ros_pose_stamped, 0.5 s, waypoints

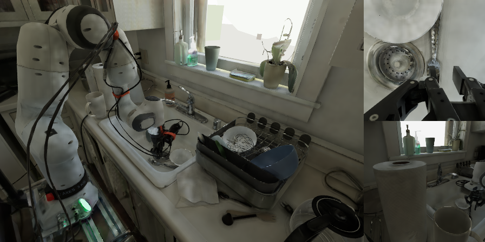R 408 16 -106, 1 -1 -100, -88 -48 -1, 25. Camera 4 -594 577, 58 61 -54, 73 -69 -1
pose: {position: {x: 0.4076, y: 0.0162, z: -0.1061}, orientation: {x: 0.859, y: -0.512, z: 0.006, w: 0.000}}
gripper: {position: 0.0252}

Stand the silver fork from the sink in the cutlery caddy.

pose: {position: {x: 0.4150, y: 0.0111, z: -0.1142}, orientation: {x: 0.859, y: -0.512, z: 0.005, w: 0.001}}
gripper: {position: 0.0256}
